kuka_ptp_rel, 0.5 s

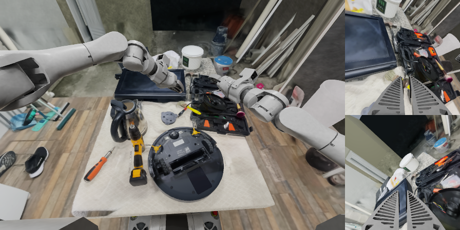R joints -50 -61 -22 -124 107 6 -29, 649 -189 239, 91 27 -33, -6 -69 -72, 18. L joints -22 40 81 -84 -121 41 24, 648 -28 165, 38 -53 -76, -34 -84 42, 18. Base. Head 0 50. Camera 46 25 650, 65 -1 -76, -1 -100 1

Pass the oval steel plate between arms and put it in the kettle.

R: PTP_REL {A1 -0.43, A2 16.21, A3 -14.85, A4 -5.09, A5 -23.36, A6 11.67, A7 -14.70}
R: GRIP(18.8)
L: PTP_REL {A1 1.98, A2 2.95, A3 -3.54, A4 -3.43, A5 -17.50, A6 -7.92, A7 15.90}
L: GRIP(11.1)
